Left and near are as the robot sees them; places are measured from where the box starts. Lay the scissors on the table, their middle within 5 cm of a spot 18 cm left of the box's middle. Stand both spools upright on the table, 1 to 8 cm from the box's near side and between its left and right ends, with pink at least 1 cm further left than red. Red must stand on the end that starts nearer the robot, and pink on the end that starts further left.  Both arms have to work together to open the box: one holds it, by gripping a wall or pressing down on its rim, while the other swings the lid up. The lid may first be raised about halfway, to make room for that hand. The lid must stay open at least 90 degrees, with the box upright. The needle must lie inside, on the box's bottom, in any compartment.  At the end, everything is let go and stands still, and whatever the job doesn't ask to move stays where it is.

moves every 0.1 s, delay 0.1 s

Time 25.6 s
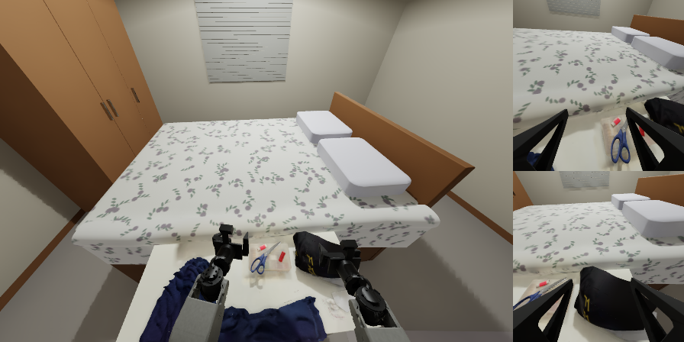C540 R575657322498536593600501502089e571645163 L486654334524537590597491478089e453650180 E500540

L541504513496511500500e483504533
L540505512496511500500e483503534
L538506511496511501500e482502535
L537509508495511503500e482500536
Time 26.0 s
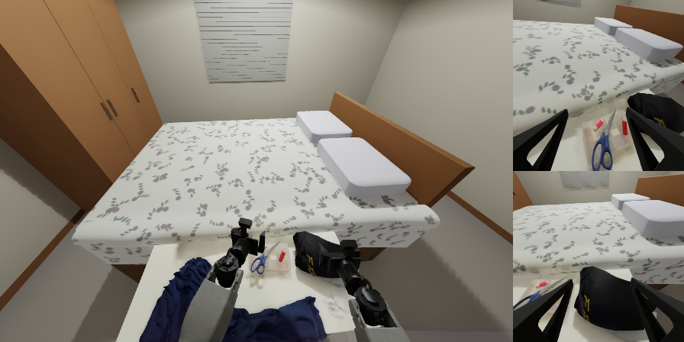C540 R575657322498536593600501502089e571645163 L504658338539542582592488463089e447652192 E500540

L534511506495511504500e481499536
L530512505495510504500e481497536
L526515504494510505500e481496536
L522517502494510506500e481494536
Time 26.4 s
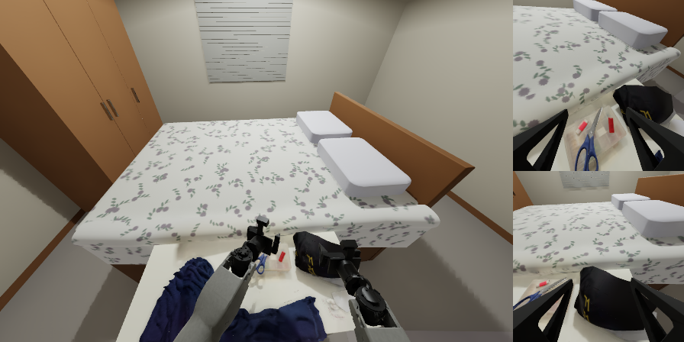C540 R575657322498536593600501502089e571645163 L521665338550553569585488448089e439651207 E500540

L517518502495510507500e481493535
L512519501495509508500e481491534
L507520501494508509500e481490533
L503520500494507509500e482489532
